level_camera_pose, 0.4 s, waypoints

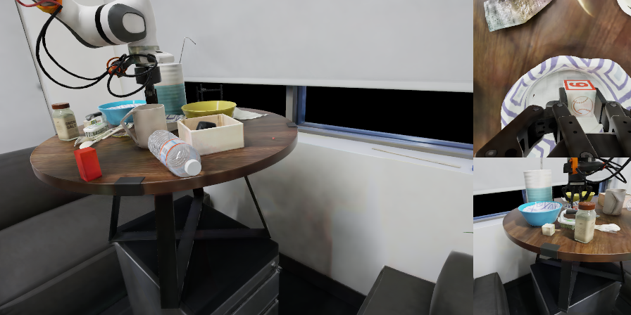R -271 190 843, 0 100 0, -27 0 96, 30. Camera 221, -2 37 93, 100 4 0
R432547461500600500473500596030

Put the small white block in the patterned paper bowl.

R432548461500600500473500596040
